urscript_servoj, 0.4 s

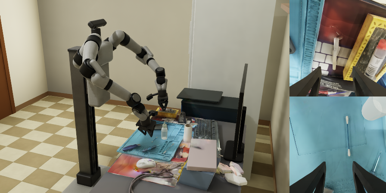R joints -49 57 -72 -90 17 17 -43, 414 -228 57, 5 34 -94, 98 -19 -2, 38. L joints -38 49 -57 -109 -54 -23 -71, 408 118 85, 13 4 -99, -27 96 0, 45. Camera 900 -1663 843, -31 89 -34, 94 33 0
servoj([-0.8525, 0.9914, -1.2561, -1.5687, 0.3009, 0.2904, -0.7458]) # right
rq_move(147) # right
servoj([-0.6585, 0.8612, -0.9974, -1.9053, -0.9397, -0.4074, -1.2400]) # left
rq_move(128) # left

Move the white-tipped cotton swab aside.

servoj([-0.8653, 0.9572, -1.2498, -1.5505, 0.2716, 0.2931, -0.7732]) # right
rq_move(144) # right
servoj([-0.6522, 0.8400, -1.0086, -1.9198, -0.9556, -0.3719, -1.2559]) # left
rq_move(127) # left
